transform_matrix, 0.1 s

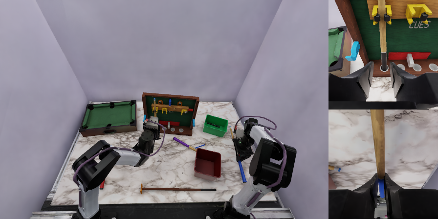R 271 -437 42, 5 -2 -100, -6 -100 2, 14. L 446 43 132, 99 -12 -3, -12 -99 -3, 32. Camera -96 -5 840, 68 -2 -73, -2 -100 1
right matrix: 0.997 -0.056 0.052 0.271 -0.055 -0.998 -0.022 -0.437 0.053 0.019 -0.998 0.042; gripper: 0.014
left matrix: 0.025 -0.120 0.992 0.446 -0.035 -0.992 -0.119 0.043 0.999 -0.031 -0.029 0.132; gripper: 0.032

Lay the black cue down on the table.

right matrix: 0.998 -0.056 -0.008 0.256 -0.056 -0.998 -0.006 -0.431 -0.007 0.007 -1.000 0.025; gripper: 0.000
left matrix: 0.003 -0.128 0.992 0.452 -0.008 -0.992 -0.127 0.038 1.000 -0.007 -0.004 0.135; gripper: 0.033
